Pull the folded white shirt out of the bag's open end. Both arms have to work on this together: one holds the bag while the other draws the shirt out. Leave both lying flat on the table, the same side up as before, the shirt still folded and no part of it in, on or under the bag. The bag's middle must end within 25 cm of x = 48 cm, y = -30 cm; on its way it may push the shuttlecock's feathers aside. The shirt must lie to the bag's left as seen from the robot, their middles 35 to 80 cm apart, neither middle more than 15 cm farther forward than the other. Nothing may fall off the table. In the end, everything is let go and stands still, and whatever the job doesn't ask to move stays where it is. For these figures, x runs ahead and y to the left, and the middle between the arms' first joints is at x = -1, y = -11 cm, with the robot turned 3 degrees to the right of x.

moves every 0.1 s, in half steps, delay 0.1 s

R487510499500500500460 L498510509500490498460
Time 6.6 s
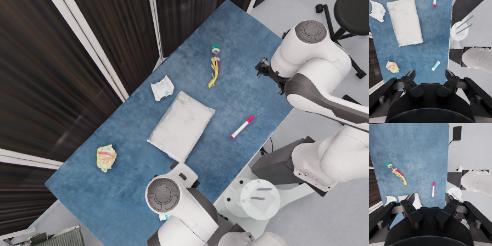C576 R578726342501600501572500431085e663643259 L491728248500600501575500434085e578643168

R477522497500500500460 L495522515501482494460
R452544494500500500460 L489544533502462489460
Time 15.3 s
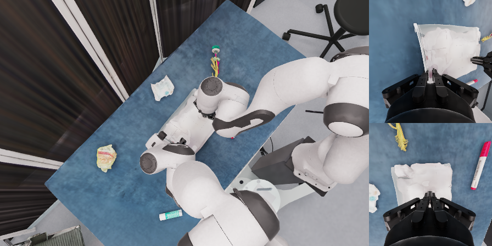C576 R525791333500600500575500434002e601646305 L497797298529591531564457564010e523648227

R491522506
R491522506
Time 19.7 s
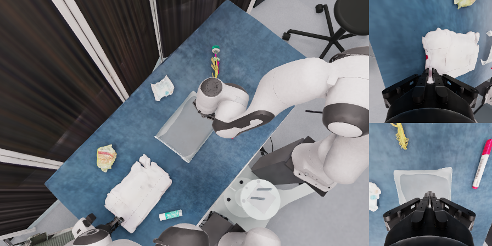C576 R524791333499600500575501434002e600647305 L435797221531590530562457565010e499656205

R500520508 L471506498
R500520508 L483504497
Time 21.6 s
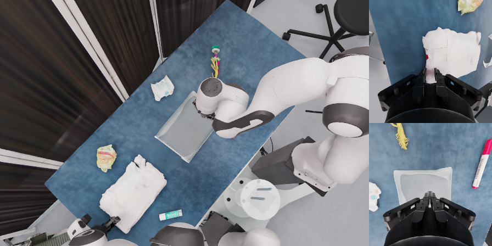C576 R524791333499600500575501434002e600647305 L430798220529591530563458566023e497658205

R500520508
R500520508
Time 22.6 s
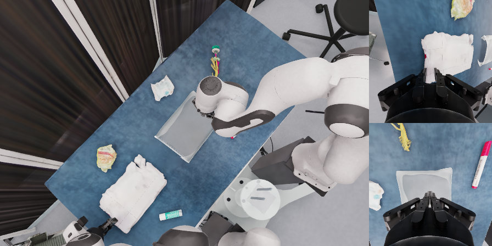C576 R523788334499600501575501434003e602646304 L428789219528590532563457564024e501654203

R507390496498500498540 L467414460495498497540
R509410492496498499540 L472436465493498497540
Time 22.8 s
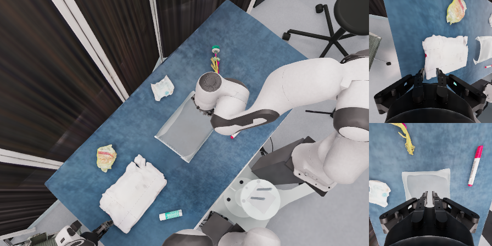C576 R523781335500600502574501433018e605643301 L426781217528590533564457563038e504652202

R512442491496498499540 L482466475493498495540
R512466491493496497540 L490488480493498495535
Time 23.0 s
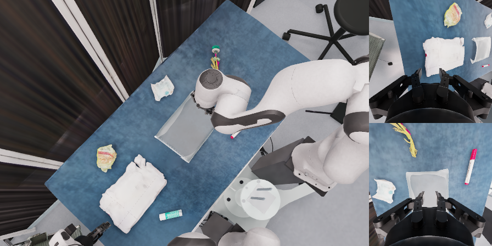C576 R522775335499600503574502433036e609641299 L424776215527590533565457563054e505650201

R512480491493496497540 L492500483492496493527
R512486491493496497536 L492504483492496493518
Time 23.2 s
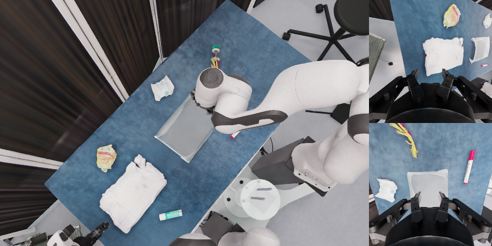C576 R522773335499600503574502433054e610641298 L424774215528590533565457563071e506650200

R510486492493498497527 L492504483493496495510
R510486490493498497518 L490504484493496495500
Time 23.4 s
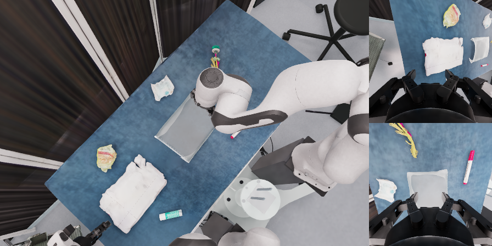C576 R523773335500600502574502433072e610641298 L424774215528590533564457563084e506650200

R509486492494498499509 L489504486493498497500
R505486497 L490504490
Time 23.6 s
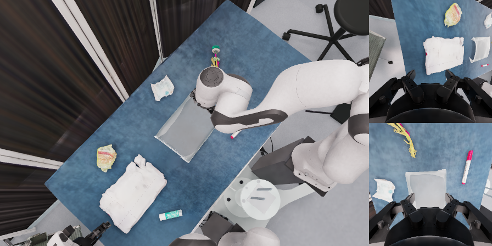C576 R523773334500600501574500433085e611640298 L424774214528590532564457564085e506650200

R502490500 L491506496
R502496500 L496506501
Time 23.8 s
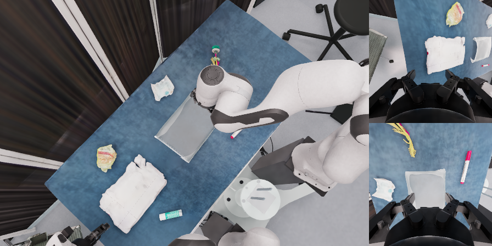C576 R524772334500600499575500433085e611640298 L423774212529591531563458565085e505650200

L499504504
R502504498 L501502504
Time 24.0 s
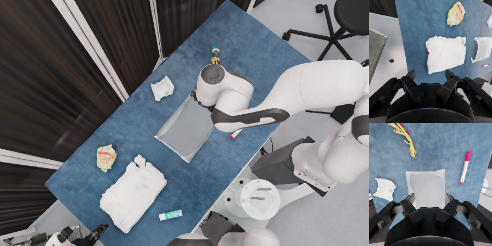C576 R524771334500600499575500434085e612640297 L423775212529591530563458565085e504651200

R502504498
R500504500
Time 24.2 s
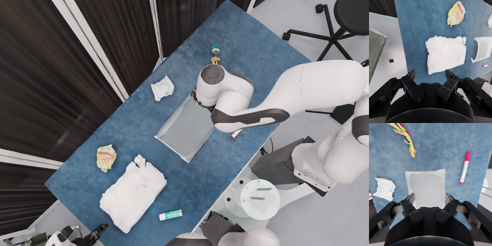C576 R524771334500600499575499434085e612640297 L423775213529591530563458565085e504651200

hold
hold
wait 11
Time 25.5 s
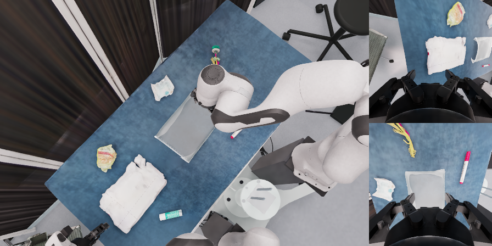C576 R524771334500600499575499434085e612640297 L423775213529591531563458565085e504651200

hold
hold
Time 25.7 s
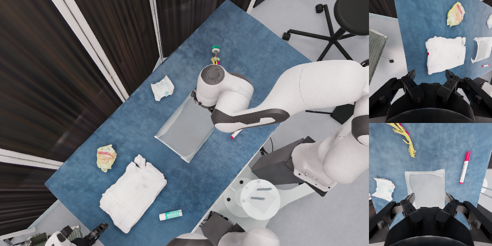C576 R524771334500600499575499434085e612640297 L423775213529591531563458565085e504651200

hold
hold
